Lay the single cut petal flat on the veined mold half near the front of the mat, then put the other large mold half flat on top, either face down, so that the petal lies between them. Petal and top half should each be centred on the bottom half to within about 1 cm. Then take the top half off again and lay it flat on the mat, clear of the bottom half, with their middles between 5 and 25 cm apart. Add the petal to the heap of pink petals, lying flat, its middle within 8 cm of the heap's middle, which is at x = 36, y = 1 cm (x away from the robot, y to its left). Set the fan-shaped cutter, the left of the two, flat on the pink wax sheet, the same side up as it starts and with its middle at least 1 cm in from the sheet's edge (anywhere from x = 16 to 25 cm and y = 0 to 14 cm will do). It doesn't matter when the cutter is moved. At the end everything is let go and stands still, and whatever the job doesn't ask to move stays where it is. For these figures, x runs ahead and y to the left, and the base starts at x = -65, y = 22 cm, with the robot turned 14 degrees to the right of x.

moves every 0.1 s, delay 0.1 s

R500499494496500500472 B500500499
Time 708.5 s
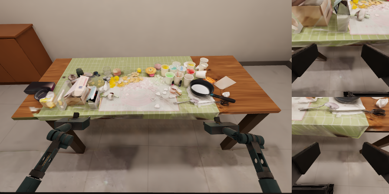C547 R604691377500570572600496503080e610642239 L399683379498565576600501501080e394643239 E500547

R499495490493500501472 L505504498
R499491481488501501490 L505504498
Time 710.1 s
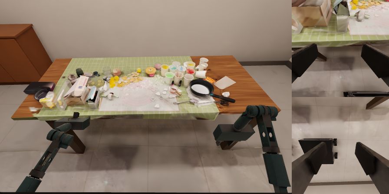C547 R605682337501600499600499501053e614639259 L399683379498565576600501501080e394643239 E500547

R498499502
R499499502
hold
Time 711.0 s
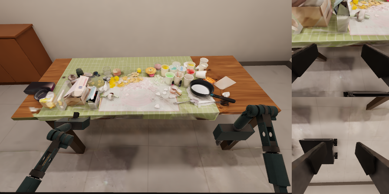C547 R605682339500600499600500501053e614639260 L398683380498565576600501501080e394643239 E500547

B519500519
B519500519
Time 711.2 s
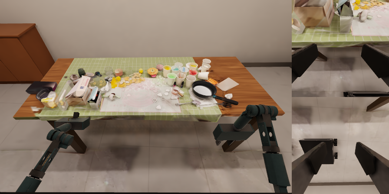C547 R604685339500600499600500500053e611643260 L398687384500565576600501500080e391646243 E500547

B519500519
B519500519
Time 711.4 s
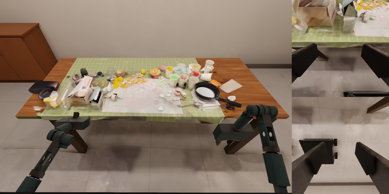C546 R606683340500600499600500501053e614641262 L400684383499565576600501500080e394644242 E500547

B519500520
B519501520
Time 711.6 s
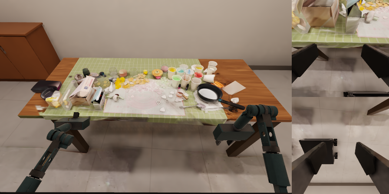C547 R605682336500600499600500502053e614640257 L399684376498565576600501502080e394643236 E500547

B519501520
B519501520
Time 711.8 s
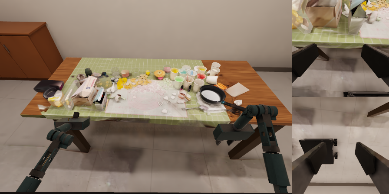C547 R606683335500600499600500501053e615641256 L399685376498565576600501501080e395644235 E500547

B519501520
B519501520
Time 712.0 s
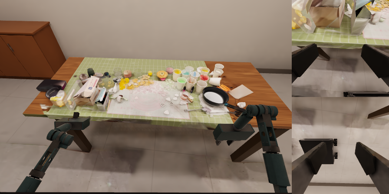C547 R604686335500600499600500501053e613644257 L398688377499565576600501501080e393647236 E500547

B519501519
B519501519
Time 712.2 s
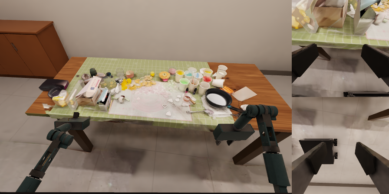C547 R601685330500600499600500500053e609643251 L395686373499565576600501500080e389646232 E500547

B519501519
B519501519
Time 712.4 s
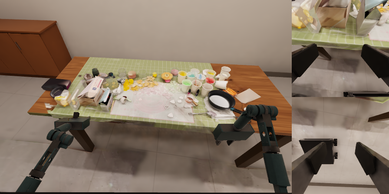C547 R605681332500600499600500500053e613639253 L399683375499565576600501500080e393643235 E500547

B519501520
B519501520
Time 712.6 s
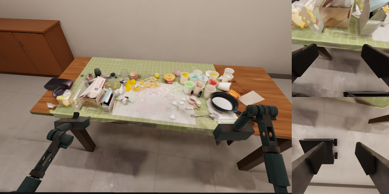C547 R604684335500600499600500500053e612642256 L398685378499565576600501500080e391645238 E500547

B519501520
B520501520
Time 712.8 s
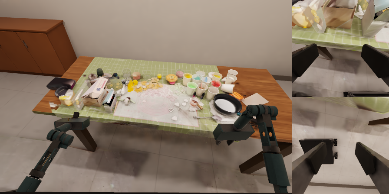C547 R603685331500600499600500499053e611643253 L397687376500565576600501499080e390646236 E500547

B520501520
B520501520
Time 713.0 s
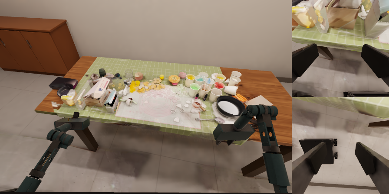C547 R605683332500600499600500500053e613641253 L400684376500565576600501500080e392644236 E500547

B519501520
B519502520
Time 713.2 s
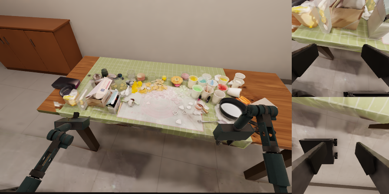C547 R602684336500600499600500500053e610642258 L397686381499565576600501500080e390645240 E500547

B519502520
B519501519
